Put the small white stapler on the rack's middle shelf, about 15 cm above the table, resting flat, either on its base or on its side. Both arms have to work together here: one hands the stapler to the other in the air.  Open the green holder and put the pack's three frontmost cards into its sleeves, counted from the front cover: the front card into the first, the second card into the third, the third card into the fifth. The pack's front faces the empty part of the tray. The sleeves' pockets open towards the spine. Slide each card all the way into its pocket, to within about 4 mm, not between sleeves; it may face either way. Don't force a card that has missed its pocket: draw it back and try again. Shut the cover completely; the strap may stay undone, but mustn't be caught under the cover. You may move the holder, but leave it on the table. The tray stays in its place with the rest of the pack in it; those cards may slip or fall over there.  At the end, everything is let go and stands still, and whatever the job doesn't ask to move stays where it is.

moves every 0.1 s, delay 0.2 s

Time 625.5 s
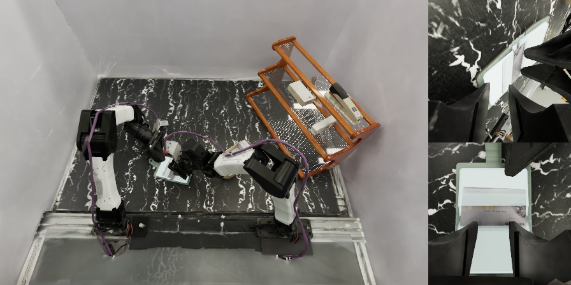C559 R461728355424560525530499595040 L448728366573562472559422479022

R497504500 L499504500
R498504499 L499504500
R499503498 L500504500
R499503498 L500504500
R500503498 L499504500
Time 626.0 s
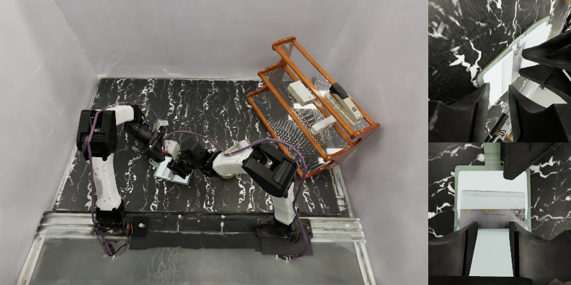C559 R460728356424559525530499595040 L448728366573562472559422479022

R500503498 L499504500
R500503498 L499504500
R500503498 L500504500
R501503498 L499504500
R501503498 L499504500
R501503498 L499504500
R501503498 L500504500
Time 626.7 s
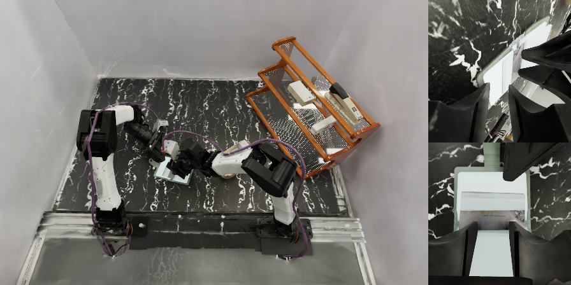C559 R459728356424560526531498595040 L448728366573562472559422479022

R501503498 L499504500
R501501497499499497540 L500504500
R501500497498499496540 L500504500
R502499495497498494540 L499504500
R502498494497498494514 L499504501
R502498494497498493509 L500504500
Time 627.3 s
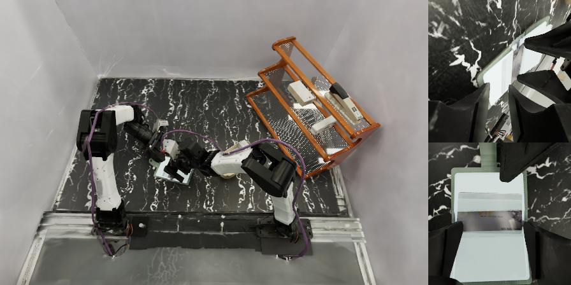C559 R459728357426562526532497595082 L448728365573562472559422480022

R501497495498498493500 L500504500
R501497497498499493500 L500504500
R500495499498499494500 L500504500
R501494500499500496500 L499504501
R501494500 L499504501
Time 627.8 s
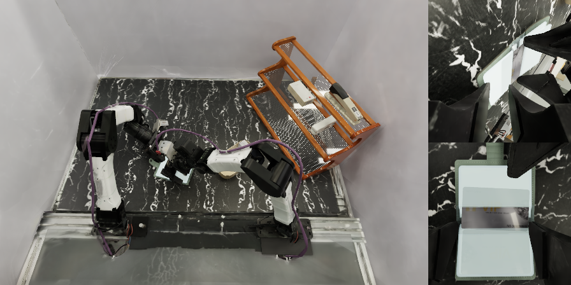C559 R460729355433571522530498595091 L448728365573562472559422480022

R501494500 L499503500
R500494500 L499503500
R500494501 L500503500
R500494501 L499504500
R500494500 L499503500
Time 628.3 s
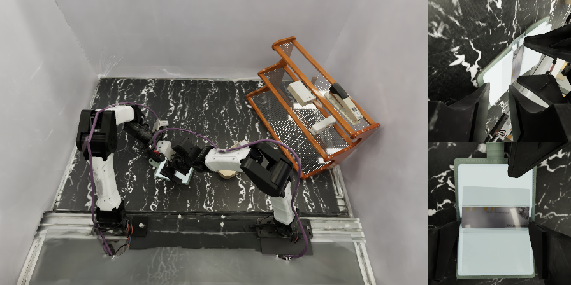C559 R460729355434572522530498595091 L448728365573562472559422480022

R500494501 L499503500
R500495501 L500503500
R500495501 L500503500
R500495501 L499503500
R500495501 L499503500
R500495501 L499503500
R500495501 L499503500
R500496501 L499503500
R499497501 L500504500
R498497501 L500504500
